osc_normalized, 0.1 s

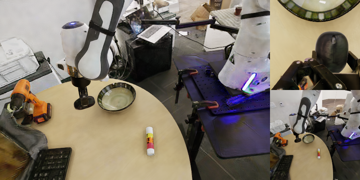R 678 -22 116, 24 4 -97, -26 97 -3, 62. Camera 427 458 616, 2 -71 -70, -99 9 -12

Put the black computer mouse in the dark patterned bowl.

[-0.108, -0.097, -0.022, 0.004, -0.021, -0.117, 0.49]
